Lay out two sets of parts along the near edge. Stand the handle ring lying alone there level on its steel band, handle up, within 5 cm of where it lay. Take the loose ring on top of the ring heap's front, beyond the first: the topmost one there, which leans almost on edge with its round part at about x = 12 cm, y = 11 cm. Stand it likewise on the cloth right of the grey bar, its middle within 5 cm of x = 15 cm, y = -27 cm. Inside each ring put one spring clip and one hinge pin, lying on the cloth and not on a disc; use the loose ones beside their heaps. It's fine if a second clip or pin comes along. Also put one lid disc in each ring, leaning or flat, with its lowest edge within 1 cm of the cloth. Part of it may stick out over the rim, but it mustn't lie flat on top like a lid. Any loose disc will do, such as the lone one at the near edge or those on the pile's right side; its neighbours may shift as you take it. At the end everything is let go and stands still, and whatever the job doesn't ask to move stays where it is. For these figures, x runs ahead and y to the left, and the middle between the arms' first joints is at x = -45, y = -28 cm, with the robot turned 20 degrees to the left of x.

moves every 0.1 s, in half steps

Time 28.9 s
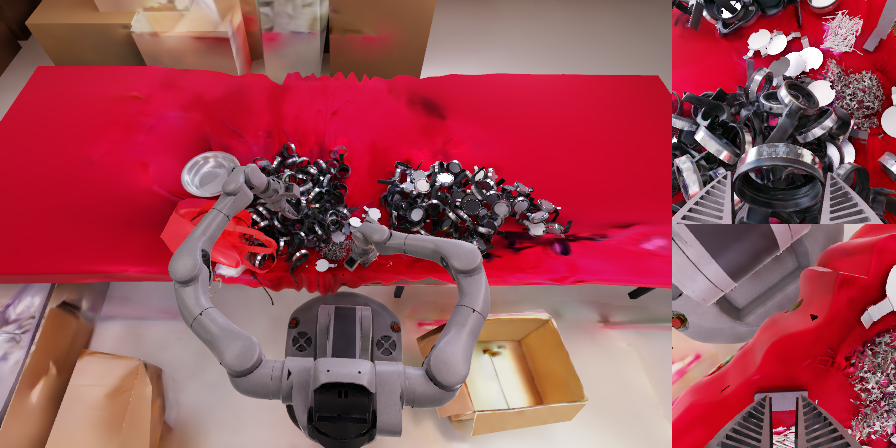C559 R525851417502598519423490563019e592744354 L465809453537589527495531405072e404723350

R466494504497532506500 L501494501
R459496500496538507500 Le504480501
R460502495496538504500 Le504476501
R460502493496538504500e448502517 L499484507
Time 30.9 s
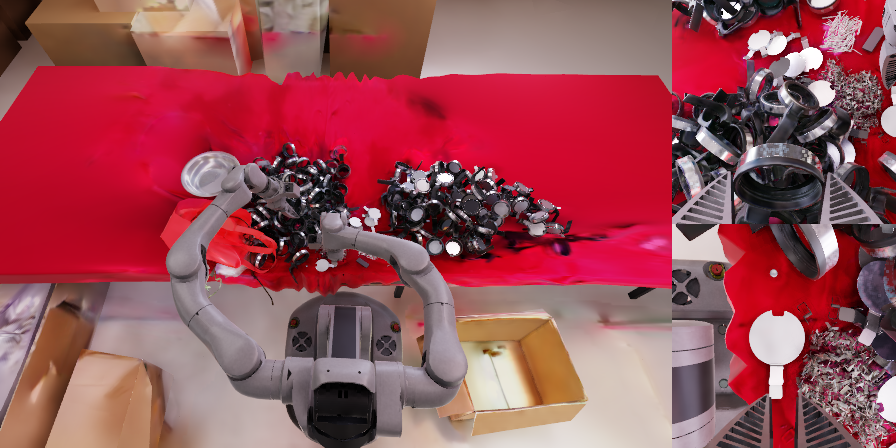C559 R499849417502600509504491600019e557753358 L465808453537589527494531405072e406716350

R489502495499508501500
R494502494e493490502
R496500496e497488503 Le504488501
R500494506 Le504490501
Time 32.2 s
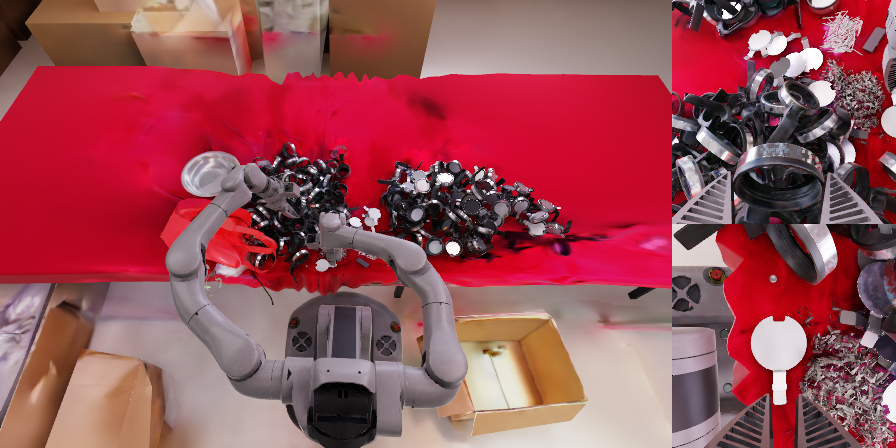C559 R498850417501600507507493600019e554752358 L465808453537589527494531405072e406715350

R499540499482500502500
R496542499487500502500
R496538499
R500528494
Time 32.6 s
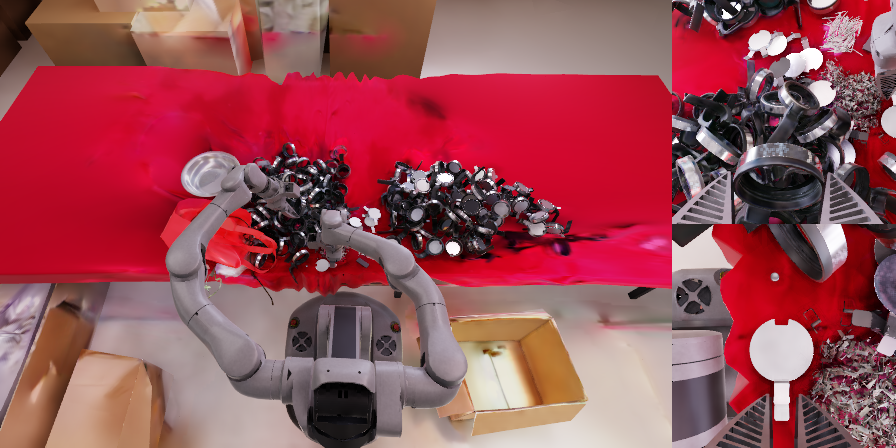C559 R497857417500600500507500600019e549755356 L465808453537589527494531405072e406715350

R503520497
R503510500
R504508501
R504506501499500499488e492496500
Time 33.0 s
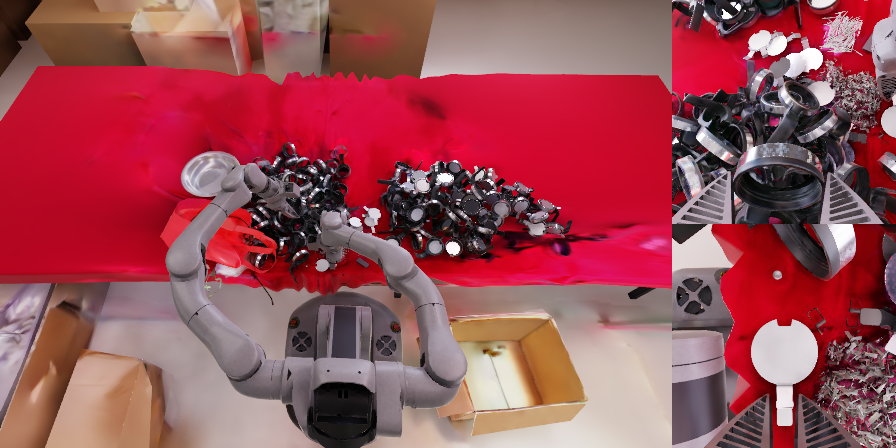C559 R497859416500600499507501600016e548756355 L465808453537589527494531405072e406715350

R504504501499500499488e492496500
R497496506501500499495
hold
hold
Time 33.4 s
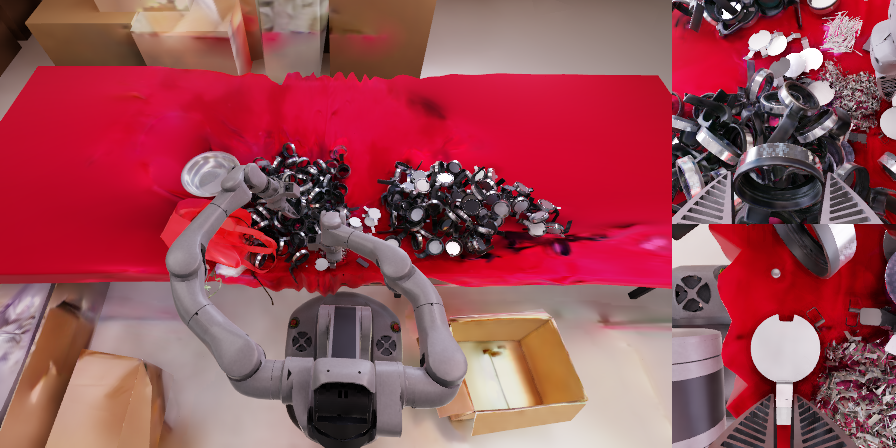C559 R497859417501600500506500600012e547756355 L465808453537589527494531405072e406715350

R503500500500500500504
hold
hold
hold
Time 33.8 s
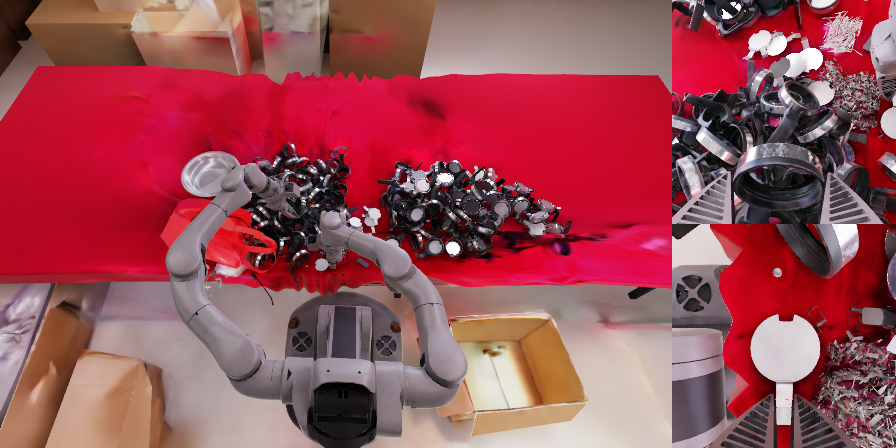C559 R497859416501600499506500600012e548756356 L465808453537589527494531405072e406715350

R506496494
R511494488
R514474488
R510456490
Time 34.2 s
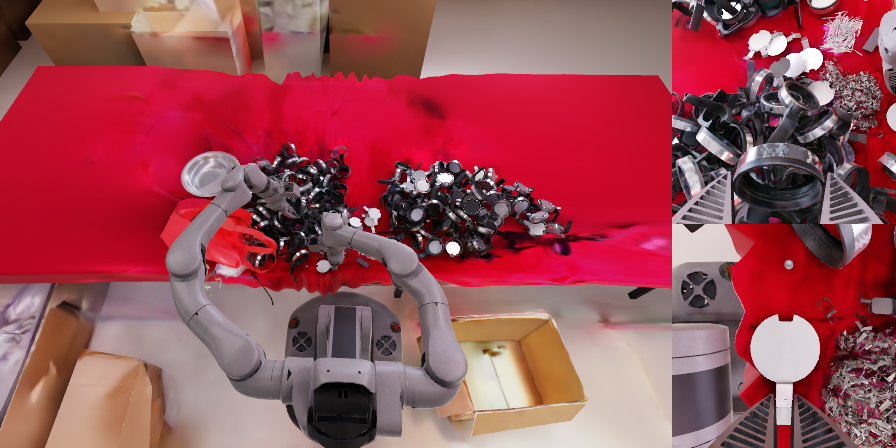C559 R499857414501600499506501600012e552754357 L465808453537589527494531405072e406715350

R510446493
R511442494
R508464500
R503486503
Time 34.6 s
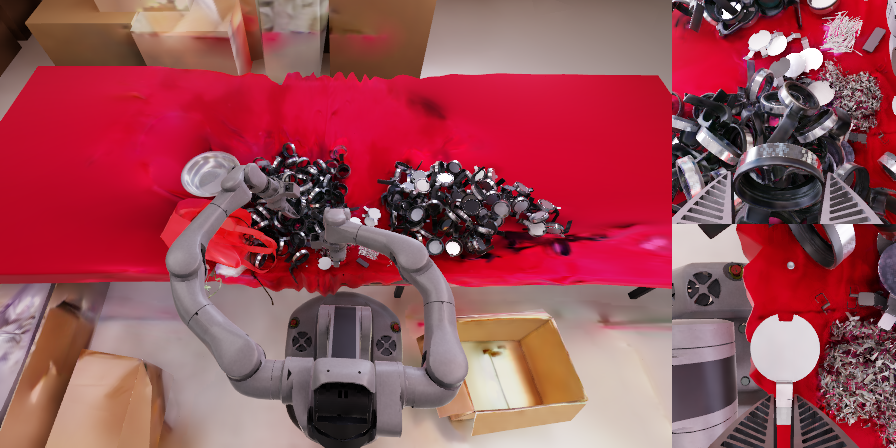C559 R501849413501600500506500600012e557748359 L465808453537589527494531405072e406715350

R499496499
R497496497
R497498497
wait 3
R523494499500490500500 L520508494506512506490
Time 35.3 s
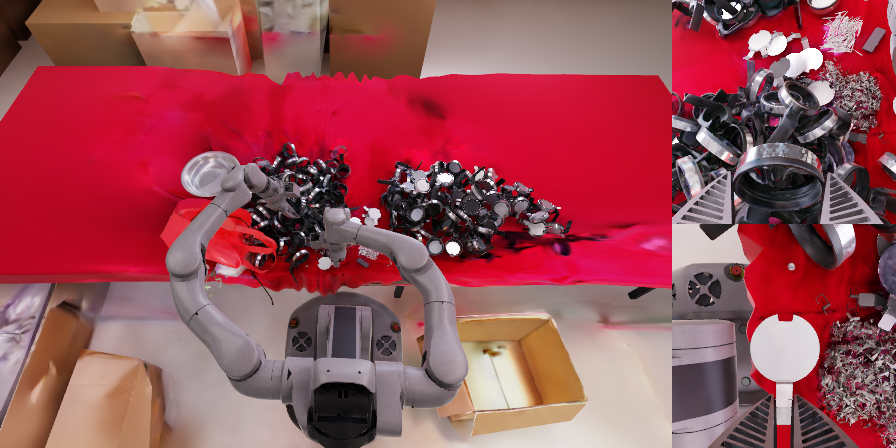C559 R501848412501600499505500600012e559748359 L465808453537589527493531405072e406715350

R545490499503478497500 L538514486513524510490
R564488503504472496500 L549516480516530512490
R567486505504470496500 L552518480516532512490
R570484508506470494500 L556518479517534514490
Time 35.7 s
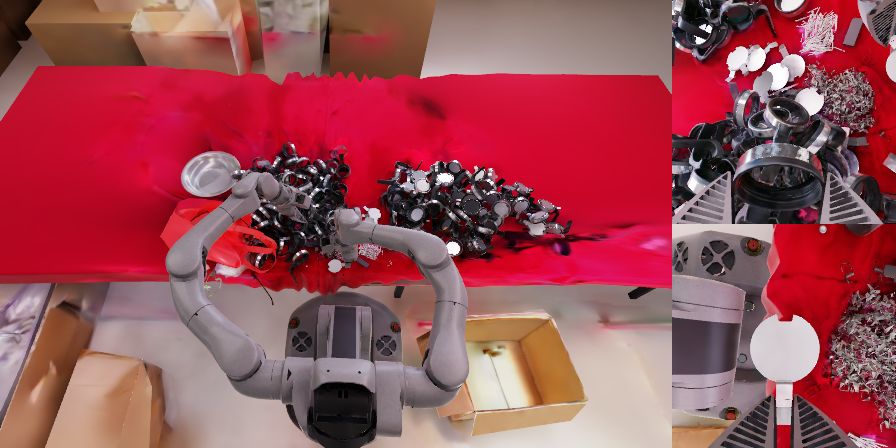C559 R513846411504600501486499599012e572742360 L475812450535589529471540413072e406715350

R569484505506468494500 L556518479517534514490
R568482504504468496500 L557516477517534514490
R569482505504468496500 L556516479517534514490
R569484505506468494500e560452483 L557518477517534514490
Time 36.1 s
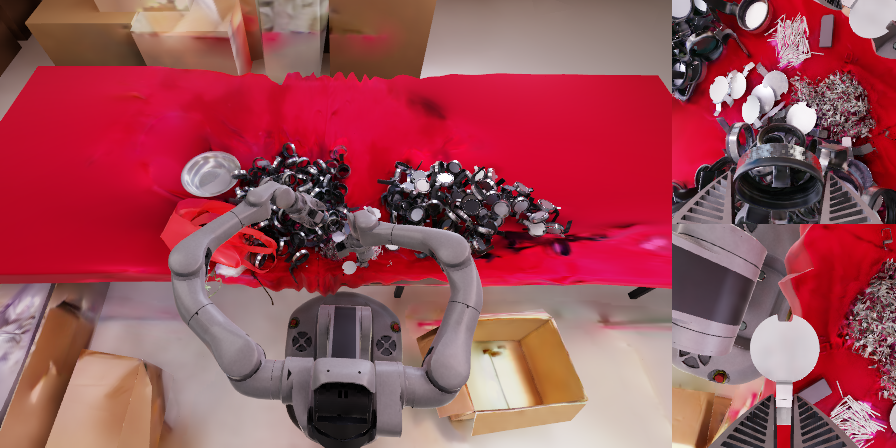C559 R527844411507600504464498593012e585735357 L486816445534589532447546429072e408716352

R568484504504468496500e559452479 L559518479517534514490
R561478508506468497500 L559518479517534514490
R564480508506468497500 L559516479517534514490
R565484504506468497500 L557516477517534514490e516514512
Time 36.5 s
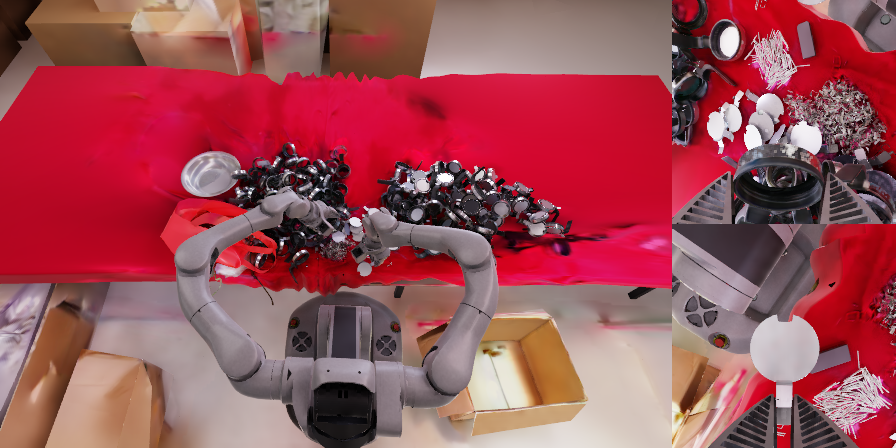C559 R540841411508599509444497583012e596727353 L497819442533587536428548450072e411716354

R567484503506470497500 L557516477517534514490e517516514
R565484501504470496500 L556526473515534514490
R564482503504468496500 L559526473516534515490
R564484503506468497500 L559522476517534514490
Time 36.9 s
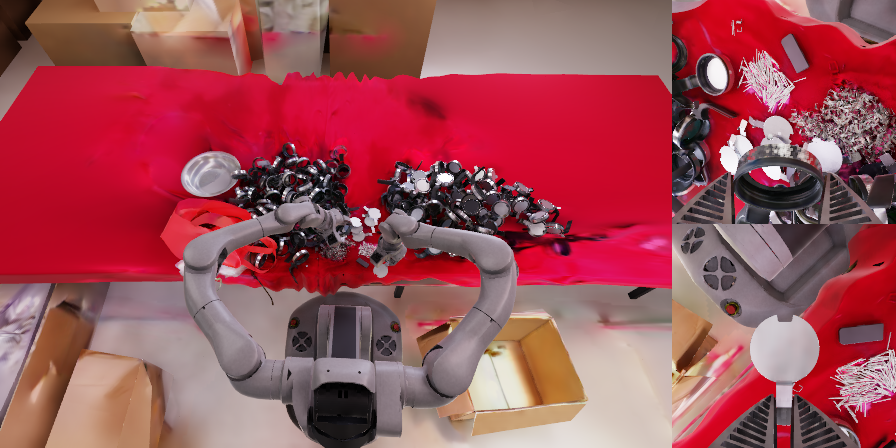C559 R554838410509599513427497569012e607723345 L508823438533586538414544475072e416718357

R565484501506468497500 L562520476517534514490
R565484501504468496500e539474459 L560518477517534514490
R565484501504470496500e534478461 L560518477517534514490
R562480504504468496500 L557518477517534514490e532514516
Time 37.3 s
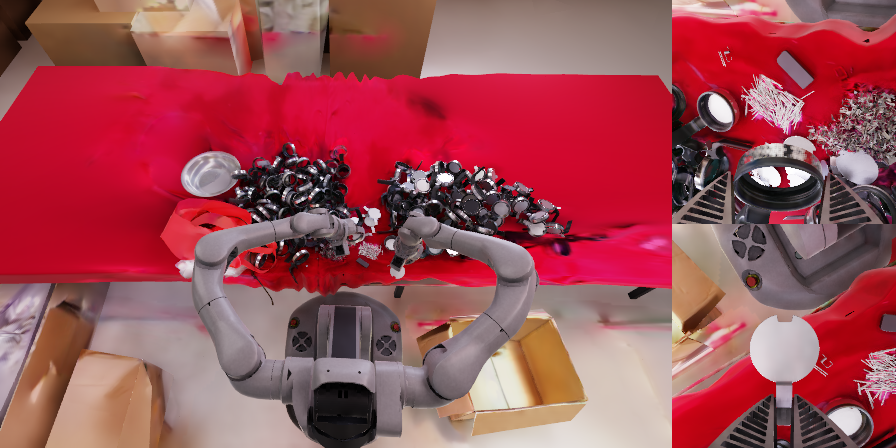C559 R568835410509598518414499551012e615719337 L519827434534584541407536502072e422718360

R564482500504468496500 L560516477517536514490e533516515
R566484500504470496500 L559524473515534514490
R565486498503470497500 L557524474515534514490
R565486498503470497500 L559522476517534514490
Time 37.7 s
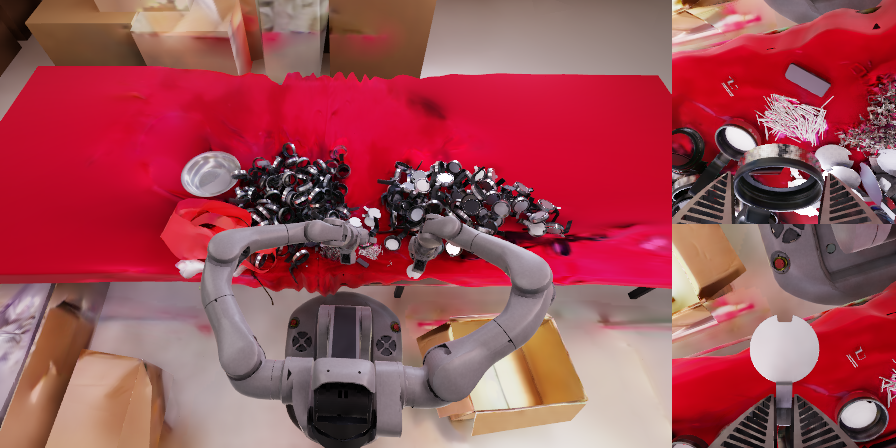C559 R581832410507597522405500530012e621718329 L530831430536583543408525529072e430720363

R565486498504470496500 L559518479517534514490
R538492498503482497500e518512473 L559516479517534514490
R513498495e507512490 L560516480517534514490
R504504496 L562524479517532514490e550516509
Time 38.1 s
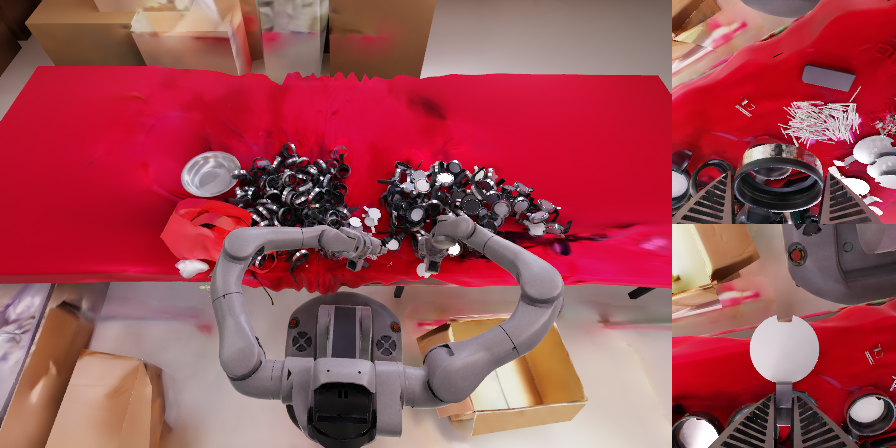C559 R587830410506597525402500521012e624719324 L542835426538581544416511553072e440720365

R506506494 L562528479517530511490e551522507
R504506496 L536524482509518505490
R504506496 L528526488504510504490
R503504497 L528532494504506504490
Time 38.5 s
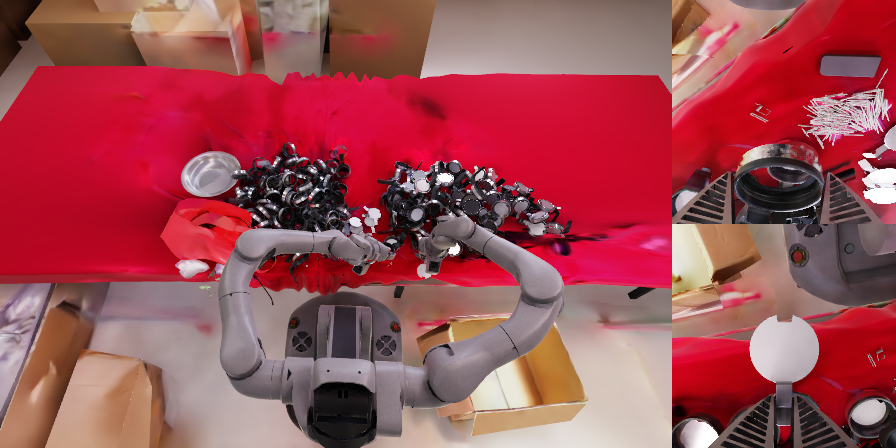C559 R587830410506597525402501520012e624719324 L550840423540580545422504563072e447723366

L531534488503506503490
L520520494
L516516498
L514518500
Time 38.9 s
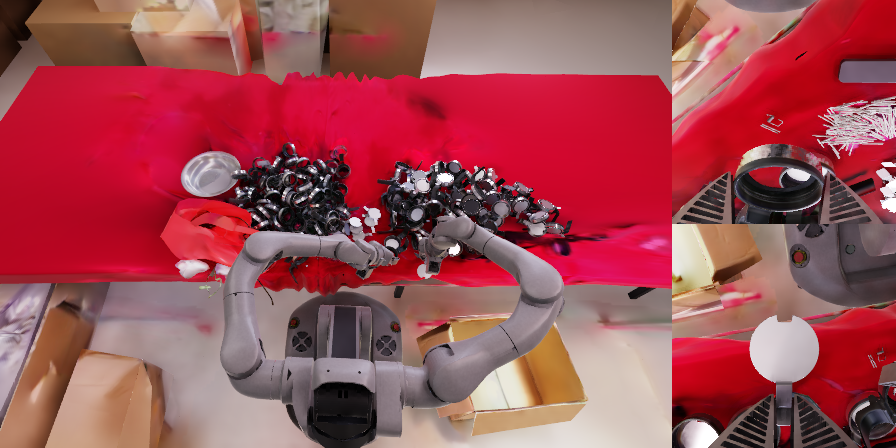C559 R587831410506597525402501520012e624719324 L553844422540580544424502565072e451726366

L513518498
L511516500
L510512501
L510510501
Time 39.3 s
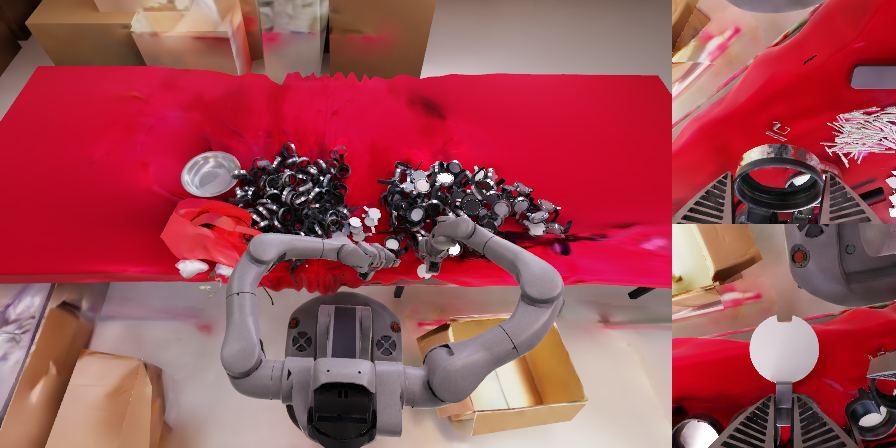C559 R587831410506597525402501520012e624719324 L555847421540580544424502565072e453728366

L510508501
L508508500
L507510501
L506506503
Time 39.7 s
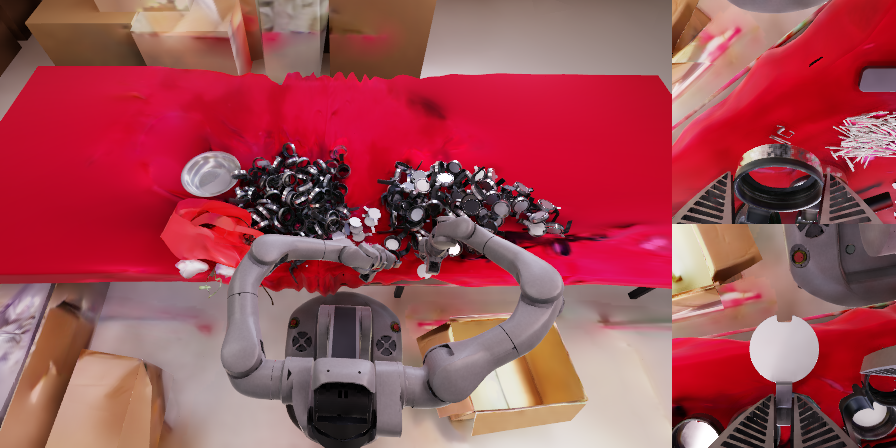C559 R587831410506597525402501520012e624719324 L556849421540580544424502565072e454729366

L504502501
L503500503
L502500504
L502500504
L503500503
